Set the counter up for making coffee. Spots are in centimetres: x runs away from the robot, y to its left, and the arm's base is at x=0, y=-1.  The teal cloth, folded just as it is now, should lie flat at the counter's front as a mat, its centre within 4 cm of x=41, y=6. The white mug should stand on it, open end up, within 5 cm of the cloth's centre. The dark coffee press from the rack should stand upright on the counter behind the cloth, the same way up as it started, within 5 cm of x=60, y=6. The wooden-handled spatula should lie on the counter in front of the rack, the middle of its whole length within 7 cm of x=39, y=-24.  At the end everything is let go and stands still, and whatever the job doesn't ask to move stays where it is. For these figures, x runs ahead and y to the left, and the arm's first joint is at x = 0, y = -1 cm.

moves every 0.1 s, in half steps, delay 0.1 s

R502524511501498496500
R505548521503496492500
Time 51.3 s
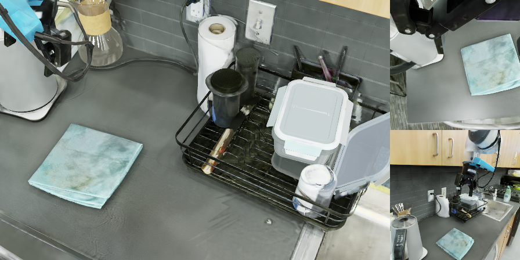C549 R429640412469595502421473555089e411537304

R509574532504492487500
R510590538505490483500
R512594538505488483500
R513596541505488481500
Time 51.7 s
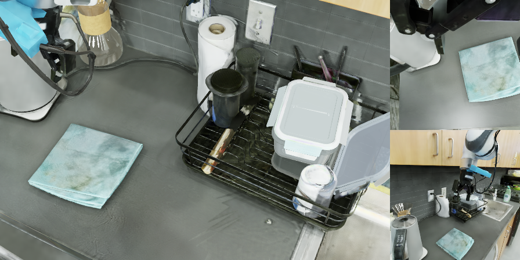C549 R429651416474597504418476553089e412538310

R515594541505488481500
R515592543505486481500
R515592543505486481500
R515594545507488483500
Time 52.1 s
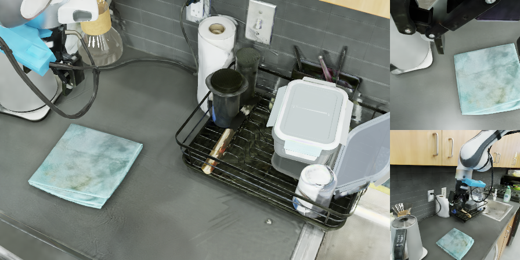C549 R431665422483598505414482548089e415539320

R515594545507488483500
R515594545505488483500
R515594545505488483500
R514590549505490483500
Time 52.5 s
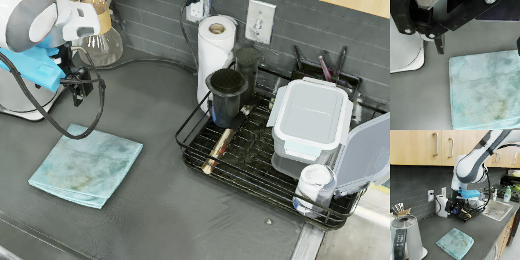C549 R433679426490599507410488542089e418542332

R513590555507492483500
R514590561507494485500
R516590562505494485500
R522590564504496487500
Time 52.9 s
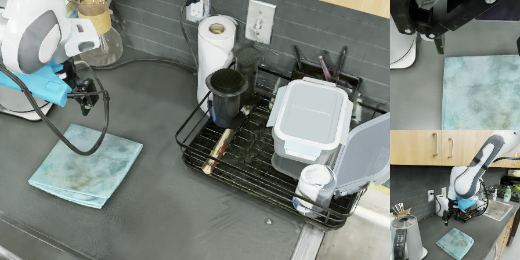C549 R433692432497600509407494537089e420548344

R525590567504496488500
R527588569504498488500
R530586572504498490500
R534584577503500492500
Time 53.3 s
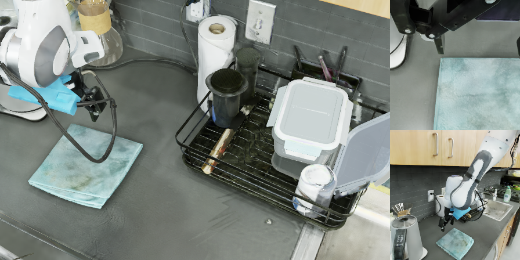C549 R436705439501600510406498535089e422556356

R534578577503500494500
R530560564
R526554553
R521546544
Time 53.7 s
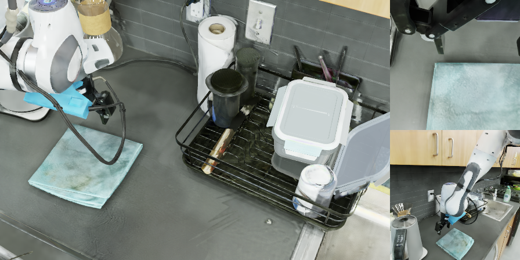C549 R439715446502600510406499535089e423565365

R520542538
R519538534
R517532531
R516526527
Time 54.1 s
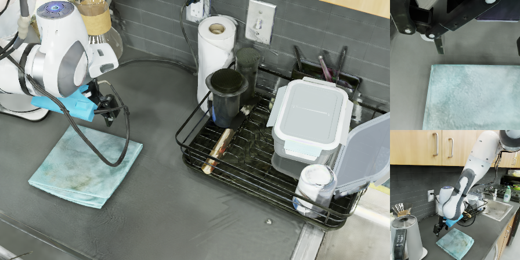C549 R440720449502600509406499535089e424570369

R516522525
R516520523
R516520523
R516520523
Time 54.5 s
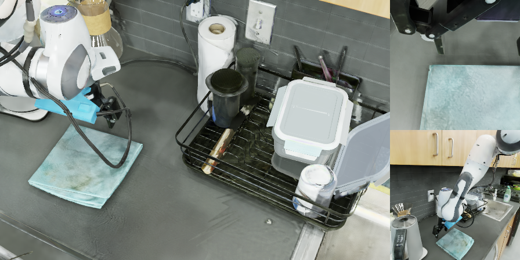C549 R440723450502600509407499535089e424573371

R515514521
R513510516
R514504514
R512502514
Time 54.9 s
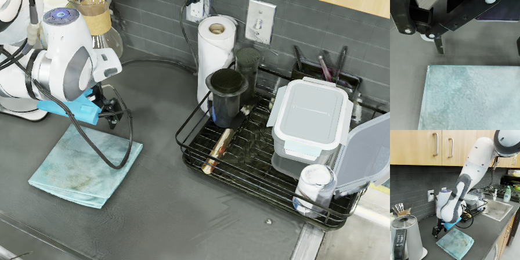C549 R441725451502600509407499535089e425574372

R512500512
R512500512
R511502510
R507502507
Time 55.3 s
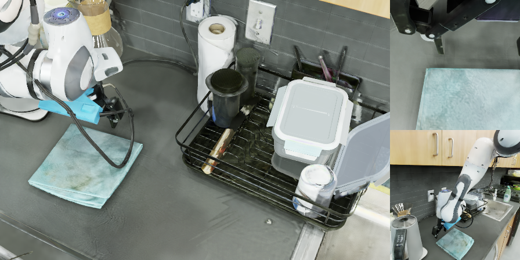C549 R442725452503599510406499535089e425575372

R503502505
hold
hold
hold
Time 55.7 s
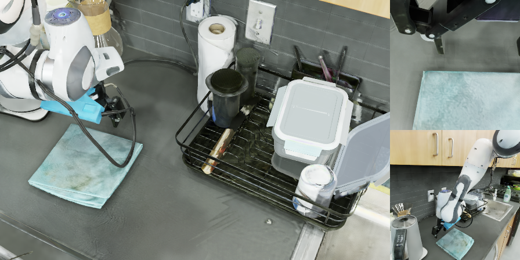C549 R442725453504599511406500535089e425575372

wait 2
R498504498
R500510498
R500516500
R500520500
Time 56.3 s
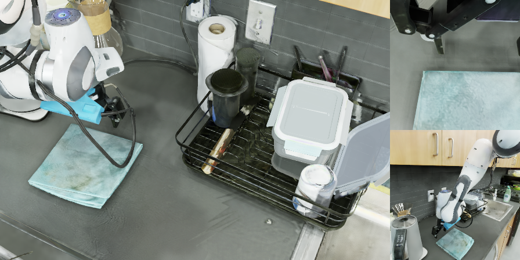C549 R442726453504599511406500535089e425576373

R502518502
R502520502
R502520502
R502518502
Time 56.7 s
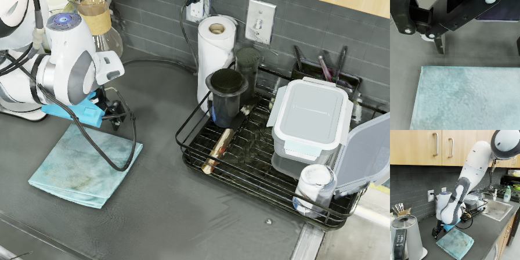C549 R442729453504599511406500535089e425578374

R502516502
R502514502
R502514502
R502516500
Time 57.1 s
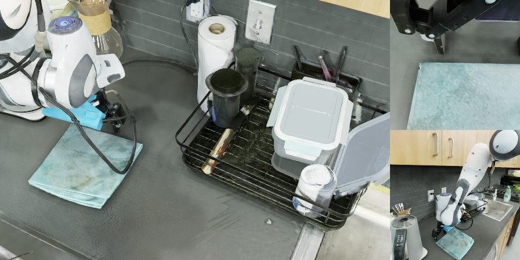C549 R442730453504599511406500535089e425579374

R502518500
R502522498
R500500500
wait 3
R496492485
R491486470
R490486450
R488486429
R489486419
R490486417
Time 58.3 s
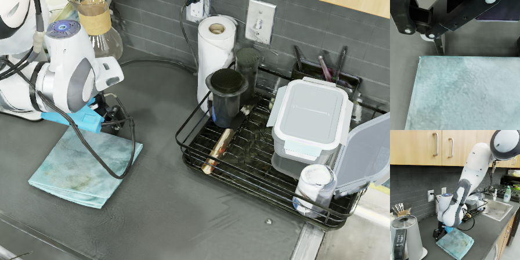C549 R442730449504599512406499535089e425577374

R491486423
R492486440
R493484446
R494484452
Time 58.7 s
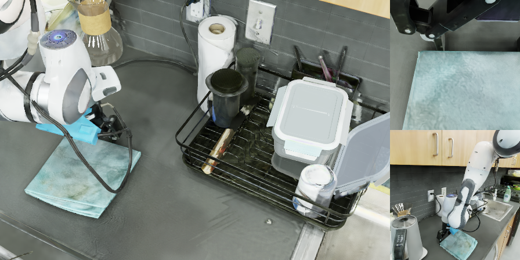C549 R441730442504599512406499535089e425575372

R495484455
R495484457
R495484457
R497484459
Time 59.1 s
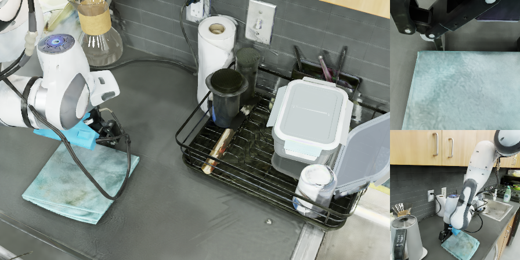C549 R441730439504599511407499536089e425573371

R496484461
R497484467
R498484473
R498484477
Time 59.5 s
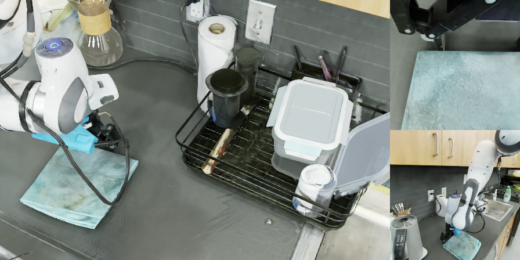C549 R440730437504599511407499536089e425573371

R497484479
R499484482
R499484482
R499486484
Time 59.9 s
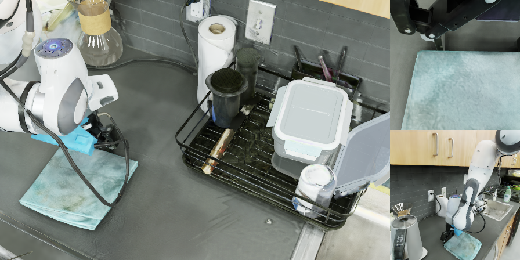C549 R440730435504599511407499536089e425572370

R500488488
R499492494
hold
hold
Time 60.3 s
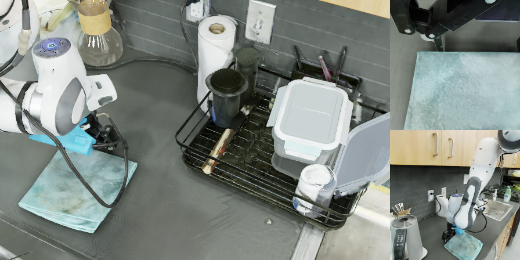C549 R440728434504599511407499536089e425570369

R500504502
R502504502
R502504502
R502504502
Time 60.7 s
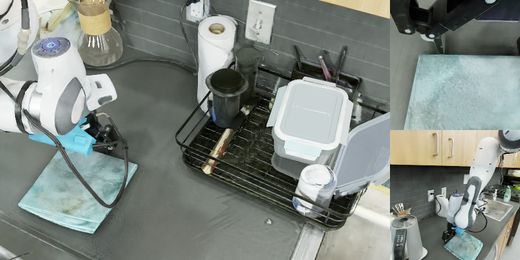C549 R440728434504599511406500535089e425570369

R500504502
R500504502
R500504502
R500504502
R500504502
R499504504
R500504502
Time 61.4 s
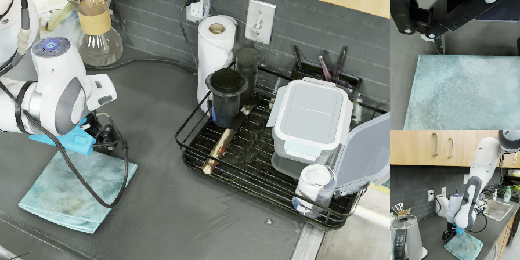C549 R440728434504599511406500535089e425570369

R501504504
R501504504
R501504504
R501502504
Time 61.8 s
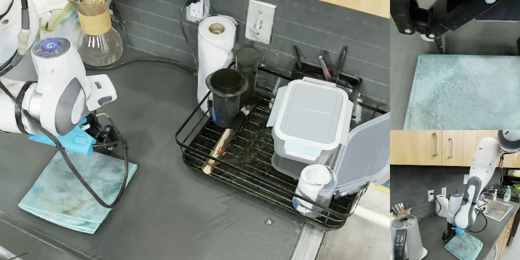C549 R440728434504599511406500535089e425570369

hold
hold
hold
hold
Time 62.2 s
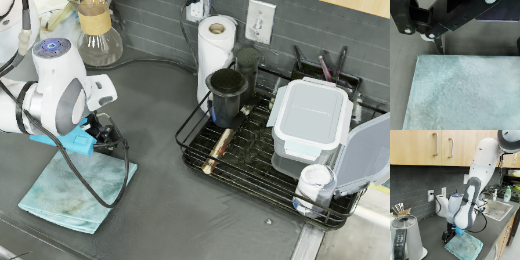C549 R440728434504599511406500535089e425570369

hold
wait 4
R503474505
R507448509
R527412509505512497500
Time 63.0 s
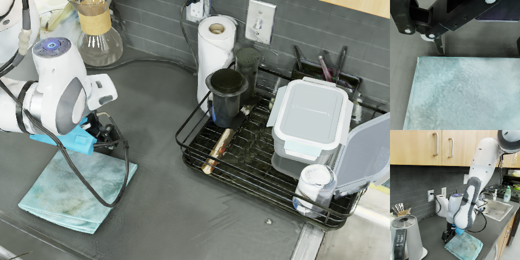C549 R441727435504599512406500535089e424569368

R546384504505522495500
R565372487507534493500
R570372471508544491500
R570378459510548491500
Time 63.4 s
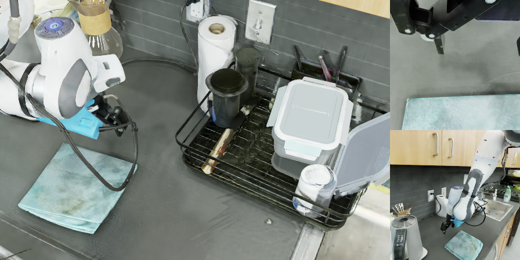C549 R452712440511598518411502545089e422562362

R567386454510550491500
R566392456511552494500
R570394459513552494500
R579400467513550492500
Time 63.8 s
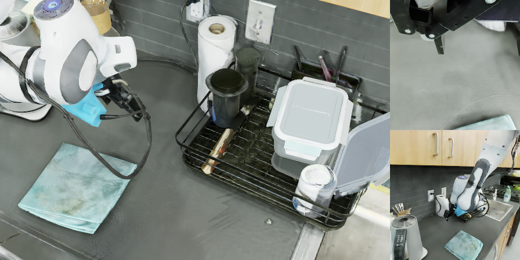C549 R465696438523595522425503566089e416555355

R588406472514546490500
R585426480512538490500
R580446485512530492500
R576460495510526491500
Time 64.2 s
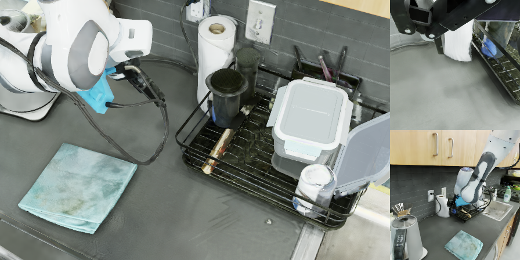C549 R480683437534591525439501579089e412551351

R580472507510518489500
R586480521510514488500
R591490527511510486500
R596502532511506484500
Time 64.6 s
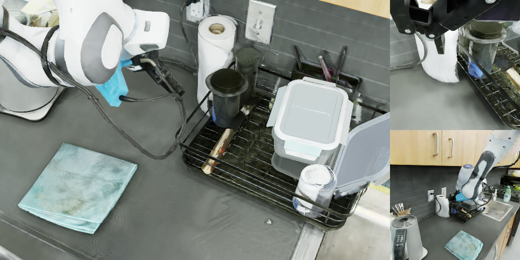C549 R492677439541587528445499583089e413553352

R600510535509504483500
R593516536509502485500
R568518530506502491500
R558518528505502493500
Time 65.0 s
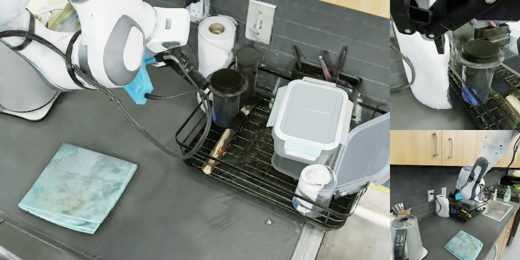C549 R505676443548582532445500584089e415557358

R549516524505500495500
R545514524505500495500
R541514519
R536514516503500496500
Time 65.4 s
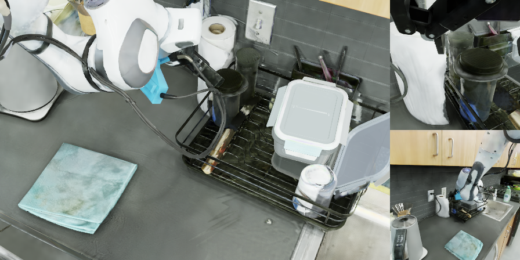C549 R511677446551579534445500584089e417561362

R530512513
R527512511502500498500
R523512510
R523512508504500499500
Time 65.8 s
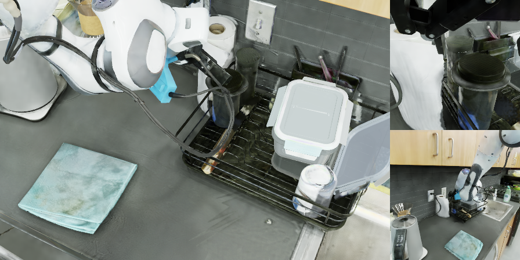C549 R515677448553578534445500584089e419564365

R523512508
R517512505
R512512504
R508512501
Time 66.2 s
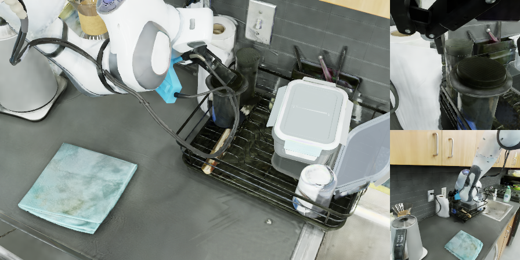C549 R517677449554576535445500583089e420565366

R504512501
R504512499
R504510499
R504506499
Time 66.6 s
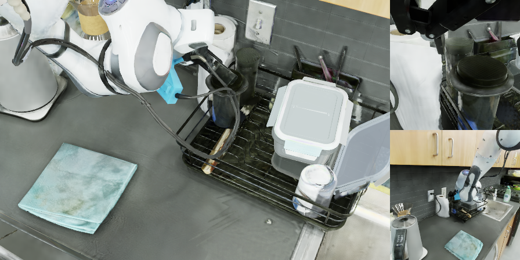C549 R518678449553577535445499584089e421565366

hold
hold
hold
hold
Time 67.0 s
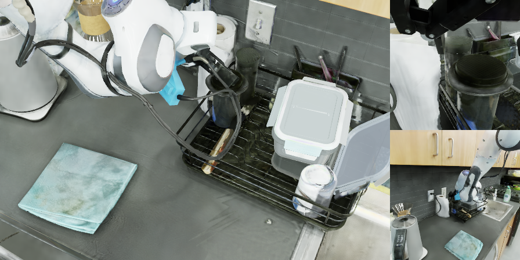C549 R518678449553577536445499583089e422566366

hold
hold
hold
R506510501
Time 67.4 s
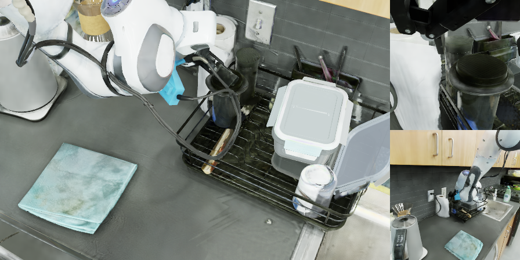C549 R518679449553577536445499584089e422566366

R512520502
R512520504
R513524504
R513522506
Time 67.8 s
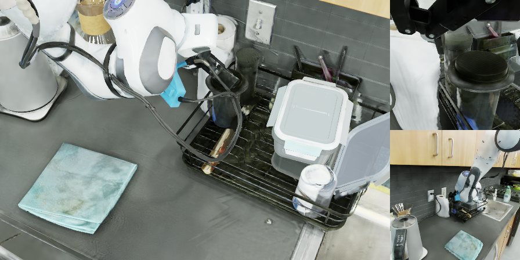C549 R519681449553577535445499584089e423567367

R513522508
R513520508
R513520508
R511520508
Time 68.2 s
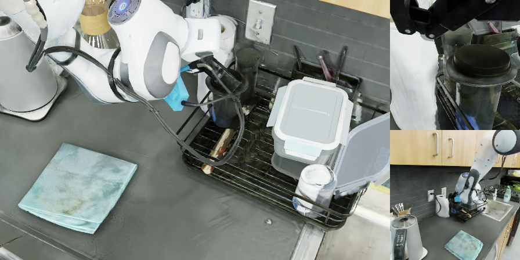C549 R520684450553577535445499584089e424569368

R511518508
R507512507
R505506505
R503502505
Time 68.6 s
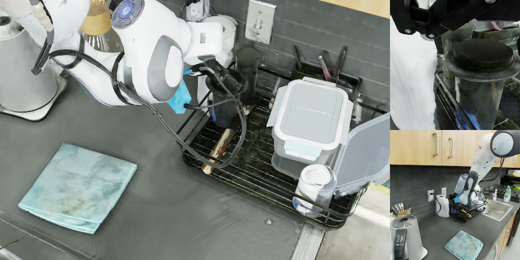C549 R521686450553577535445499584089e425571369

R504502503
R502500502
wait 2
R502502500500500500460
R502502500500500500460
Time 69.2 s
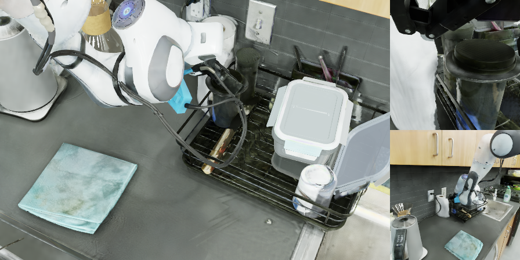C549 R521686451553577536445499584087e426571370

R502500500500500500460
R500500500500500500460
R496502499498500500460
R496502499498500500460
